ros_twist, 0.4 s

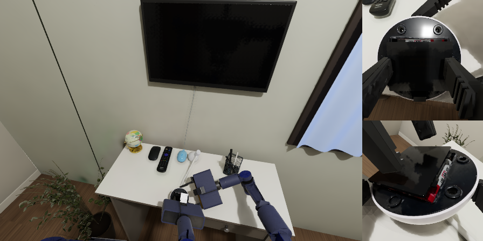R 461 -36 45, -12 93 -35, 85 28 44, 80. L 430 -12 66, 79 6 -61, -10 -97 -22, 42. Base. Camera 40 -3 783, 80 -2 -60, -2 -100 1

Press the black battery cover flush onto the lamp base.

right_twist: {linear: {x: 0.000, y: 0.000, z: 0.000}, angular: {x: 0.00, y: 0.00, z: 0.00}}
right_gripper: {position: 0.066}
left_twist: {linear: {x: 0.005, y: 0.002, z: -0.016}, angular: {x: 0.01, y: 0.00, z: -0.01}}
left_gripper: {position: 0.041}
cmd_vel: {linear: {x: 0.000, y: 0.000}, angular: {z: 0.000}}
